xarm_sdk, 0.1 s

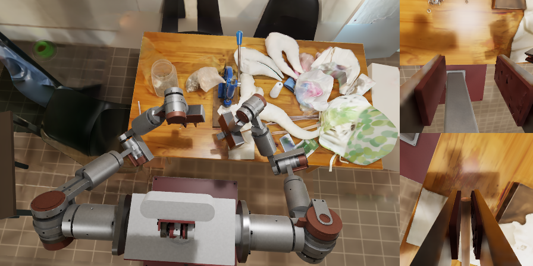R 399 -140 135, 0 16 -99, 90 42 7, 7. L 420 18 245, 1 -15 -99, 4 -99 15, 39. Camera 28 -49 1312, 31 2 -95, 6 -100 0
right.set_servo_cartesian([398.7, -140.1, 134.7, 176.2, -8.6, 115.5])
right.set_gripper_position(74)
left.set_servo_cartesian([419.8, 18.4, 244.6, 171.3, -0.4, 2.4])
left.set_gripper_position(398)

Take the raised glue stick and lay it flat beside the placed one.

right.set_servo_cartesian([367.6, -128.1, 156.6, 174.9, -6.7, 124.2])
right.set_gripper_position(0)
left.set_gripper_position(407)
